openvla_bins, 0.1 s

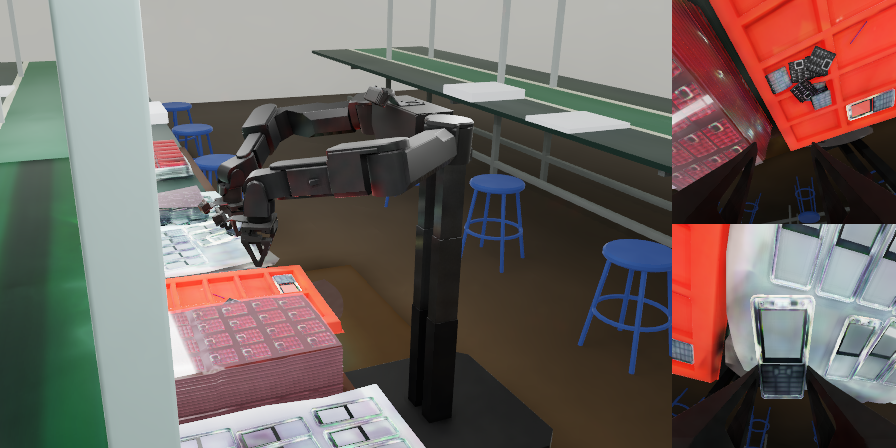R -299 18 2023, 0 94 33, -63 -26 73, 53. L -172 74 1588, 0 94 34, 8 -34 94, 62. Base. Camera 812, 0 -94 -34

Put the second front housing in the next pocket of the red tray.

132 132 120 127 113 124 123 128 128 128 128 128 128 161 128 128 128
